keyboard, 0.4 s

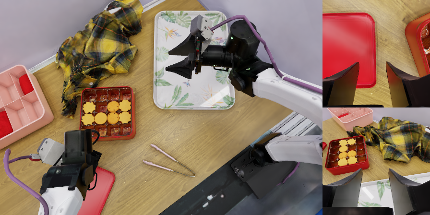R 25 539 314, -98 10 15, 15 1 99, 51. L -246 688 19, -46 87 17, 36 2 93, 52. Camera 752, -1 96 29, 100 1 0

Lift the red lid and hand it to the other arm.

R> d9 r5 w5 j2 x1 L> f1 s1
